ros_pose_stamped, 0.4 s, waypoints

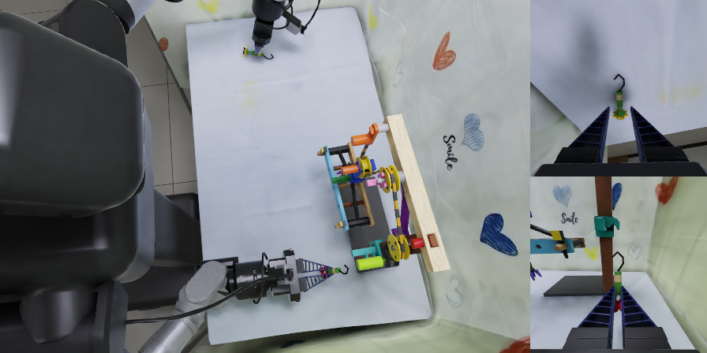R 409 -188 107, 100 1 0, 1 -100 4, 13. L 313 524 49, -13 -2 -99, -25 -97 5, 40. Camera 254 -169 970, 3 27 -96, 99 -12 0
right_pose: {position: {x: 0.4090, y: -0.1881, z: 0.1074}, orientation: {x: 0.707, y: 0.015, z: 0.707, w: 0.011}}
right_gripper: {position: 0.0126}
left_pose: {position: {x: 0.3132, y: 0.5243, z: 0.0489}, orientation: {x: 0.990, y: -0.127, z: -0.062, w: 0.019}}
left_gripper: {position: 0.0404}

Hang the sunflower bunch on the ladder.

right_pose: {position: {x: 0.4089, y: -0.1880, z: 0.1072}, orientation: {x: 0.707, y: 0.015, z: 0.707, w: 0.011}}
right_gripper: {position: 0.0000}
left_pose: {position: {x: 0.3098, y: 0.5236, z: 0.0136}, orientation: {x: 0.991, y: -0.115, z: -0.066, w: 0.016}}
left_gripper: {position: 0.0373}
